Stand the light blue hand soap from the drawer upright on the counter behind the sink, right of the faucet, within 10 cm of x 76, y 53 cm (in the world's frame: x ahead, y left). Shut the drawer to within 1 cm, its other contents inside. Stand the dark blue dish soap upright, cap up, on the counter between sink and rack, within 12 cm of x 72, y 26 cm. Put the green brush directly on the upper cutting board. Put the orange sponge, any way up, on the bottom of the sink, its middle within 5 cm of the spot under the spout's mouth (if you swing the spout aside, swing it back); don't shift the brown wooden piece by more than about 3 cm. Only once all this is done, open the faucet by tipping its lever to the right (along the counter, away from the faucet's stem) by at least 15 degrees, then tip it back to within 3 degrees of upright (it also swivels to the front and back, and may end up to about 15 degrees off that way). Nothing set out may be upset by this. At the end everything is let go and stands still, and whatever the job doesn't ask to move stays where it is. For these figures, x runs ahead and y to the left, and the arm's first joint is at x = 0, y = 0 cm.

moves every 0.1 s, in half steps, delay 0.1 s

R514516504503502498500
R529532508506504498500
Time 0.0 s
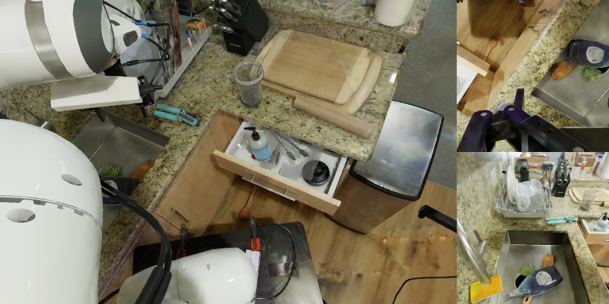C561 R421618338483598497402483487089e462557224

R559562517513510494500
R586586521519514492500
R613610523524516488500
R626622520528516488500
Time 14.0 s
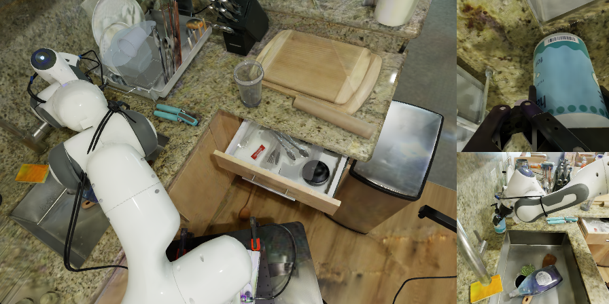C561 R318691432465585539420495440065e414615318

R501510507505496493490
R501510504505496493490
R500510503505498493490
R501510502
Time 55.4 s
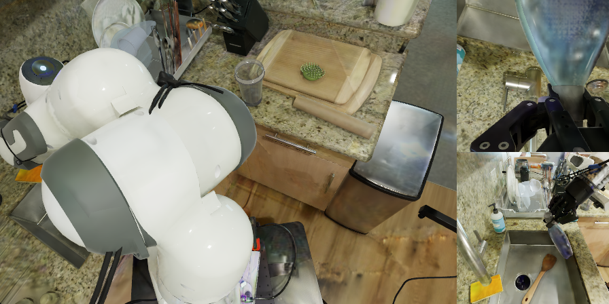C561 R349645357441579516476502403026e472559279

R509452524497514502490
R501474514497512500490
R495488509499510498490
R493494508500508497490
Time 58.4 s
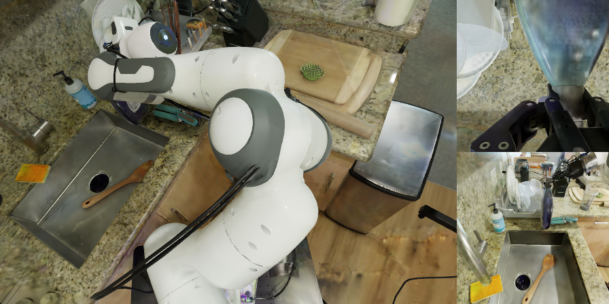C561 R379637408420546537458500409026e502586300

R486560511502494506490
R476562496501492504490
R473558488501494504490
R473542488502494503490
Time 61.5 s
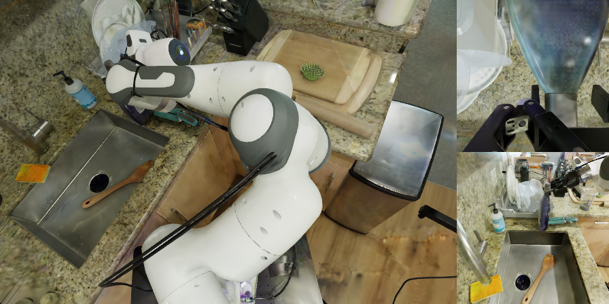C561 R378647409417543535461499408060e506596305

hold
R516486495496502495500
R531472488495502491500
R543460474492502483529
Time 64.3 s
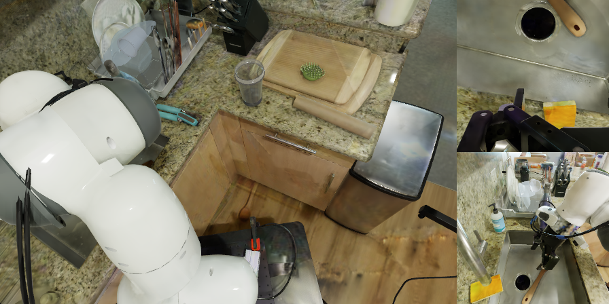C561 R325684347458590512478503402089e437567292

R321588510493490513500
R330584508493492511500
R360572504495496507500
R389562499495498504500
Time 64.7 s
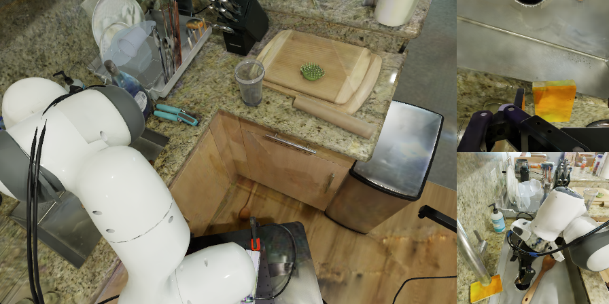C561 R303692348452587509483501401089e425578301

R428550496
R456542496
R475536494
R483536491
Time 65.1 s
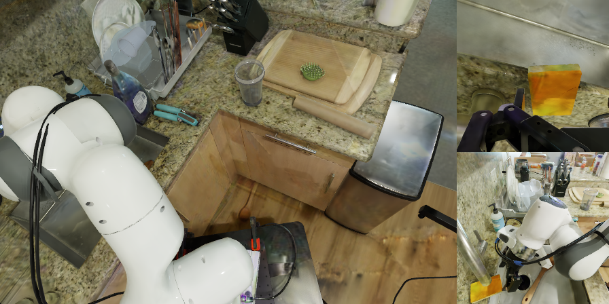C561 R296694350451587509483501401089e419584303

R484536487
R485536484
R486532486
R490524490
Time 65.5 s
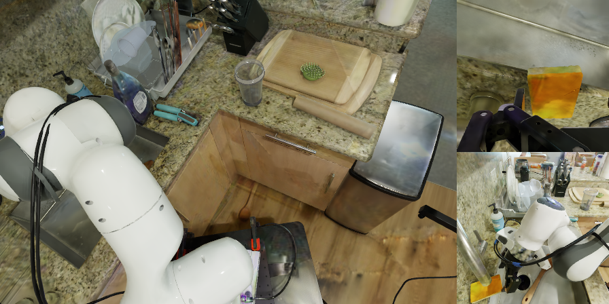C561 R295697348452587508483500401089e418586304

R493512498
hold
R500494503
R503494500
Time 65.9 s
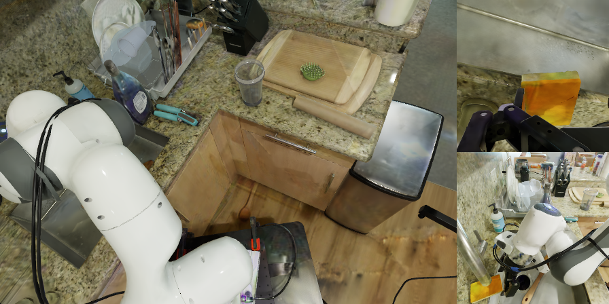C561 R294699348452587507483499401089e417588305

R504496499
R505496496
R505496496
R505496496
R505496496
R505496496
R505496496
R505498496
R505498496
R505500496
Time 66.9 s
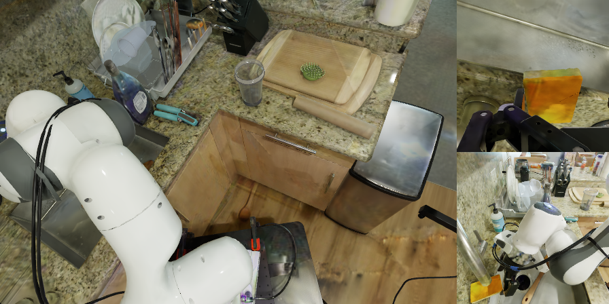C561 R294698348452587507483499401089e417588305

R505500496
hold
hold
hold
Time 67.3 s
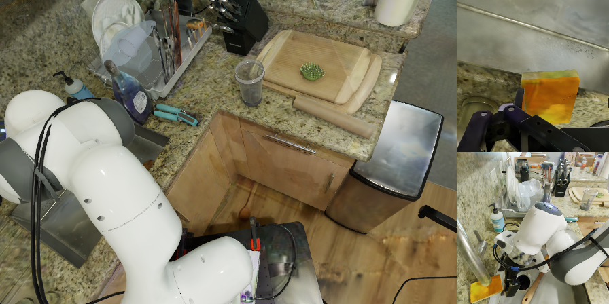C561 R294698348452588507483499401089e418587305

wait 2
R491496515501494502500
R484492525501488504500
R471504531501486504500
R458518531501486504500
R449536523500488503500
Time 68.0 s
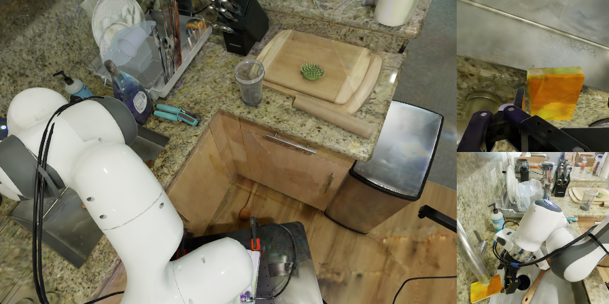C561 R294697351451587507486500401089e418588306

R444548514498490501500
R446550510498492501500
R451548509498494501500
R462538513
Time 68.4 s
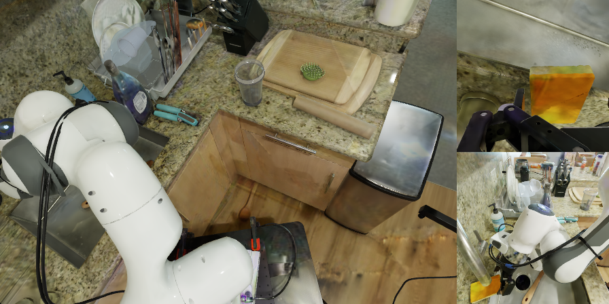C561 R289701351450587505488499401089e416593308

R470528514
R478518515
R482514512
R483514511503494500460
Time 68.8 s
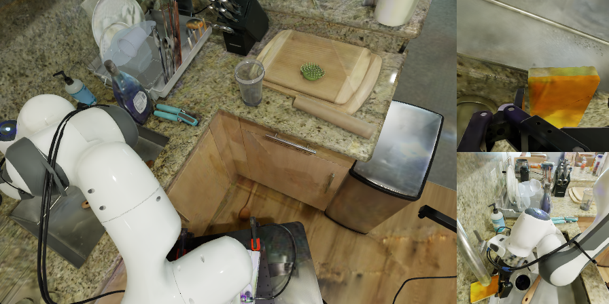C561 R288703351450586505488499401089e414596309

R483514511502494499460
R485514510502496499460
R486510508500498500460
R491506505501500502460
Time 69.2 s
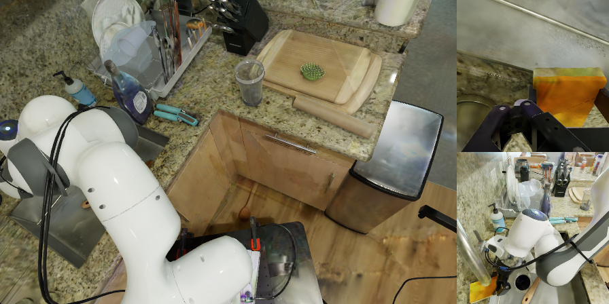C561 R286704352450587505490500400060e413598309

R497504502500500500460
R500502500500500500460
R503500500500500500460
hold
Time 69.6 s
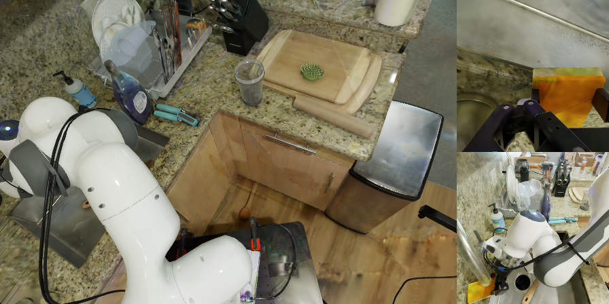C561 R285705353450587505490500400060e413598309

R504500499
R504500499
R504500499
R504500499
R504500499
R504500499
R504500499
R504500499
R504500499
R504500499
R504500499
R517488496
R530474496
R554464488500502497490
R572456478498502494490
R594468451499504486490
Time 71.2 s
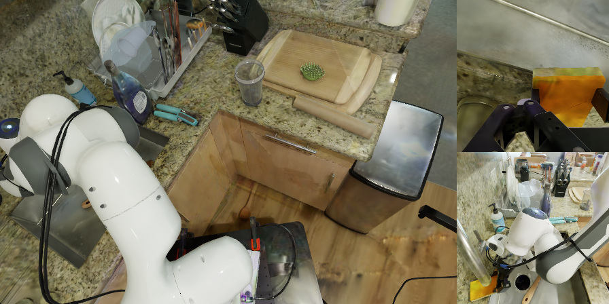C561 R290704353452587505490500401060e415595309

R608480430497508477490
R609492418496510473490
R606498418496512470490
R590496433497512474490
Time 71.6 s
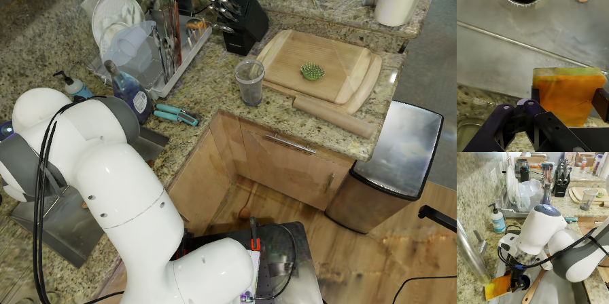C561 R303704345460592504488499401060e419586305

R577500446497510477490
R551496464499508486490
R526488482499506493490
R510484490500506497490
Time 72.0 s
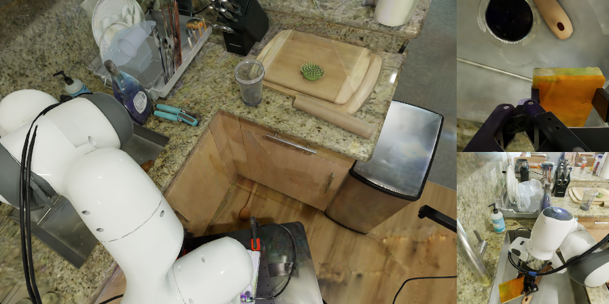C561 R312706339469595504486499401060e421580300

R502482493502506499490
R499480493
R497480492
R497482492
